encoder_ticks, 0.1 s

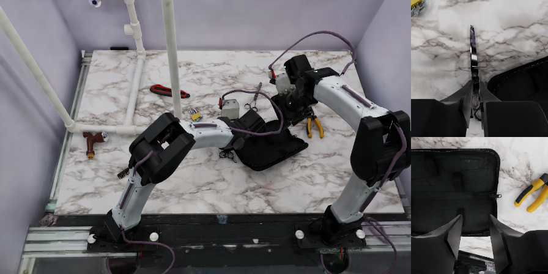R joints 15 101 79 -53 -2 -11, 338 -209 108, 24 12 -96, 44 -90 0, 43. L joints -53 121 79 -25 -34 -53, 328 -13 18, 64 7 -76, 12 -99 1, 11. Camera -193 82 942, 50 -2 -86, -2 -100 1
2220,3198,2949,1448,2023,1925,43,1444,3423,2951,1763,1662,1443,11

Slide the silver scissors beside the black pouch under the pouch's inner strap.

2226,3200,2948,1450,2024,1931,42,1439,3407,2960,1737,1656,1440,5
